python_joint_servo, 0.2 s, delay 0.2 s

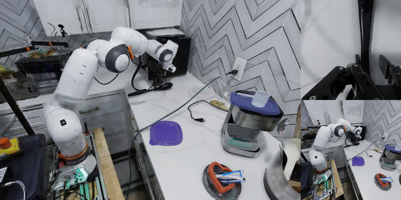R joints 14 35 10 -79 10 102 24, 586 303 43, -33 16 -93, 10 99 13, 36. Camera 139 -568 602, 35 74 -57, 90 -44 -2
arm.servo_j([0.239, 0.608, 0.181, -1.383, 0.173, 1.774, 0.417])
arm.gripper.move(0.036)

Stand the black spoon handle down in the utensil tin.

arm.servo_j([0.244, 0.598, 0.183, -1.483, 0.178, 1.878, 0.401])
